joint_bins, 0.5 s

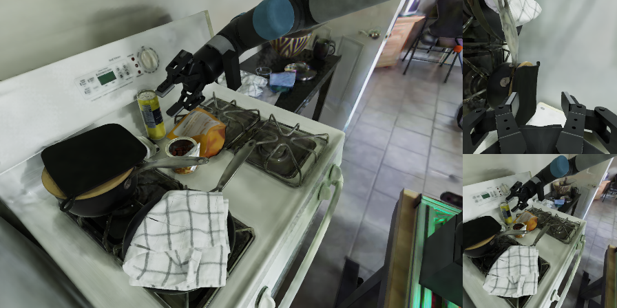R joints -193 -55 83 -87 -19 144, 699 213 221, 5 96 -28, -4 28 96, 55. Camera 324 506 510, 41 -58 -70, -81 -58 1

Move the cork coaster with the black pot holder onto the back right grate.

131 136 127 98 132 157 164
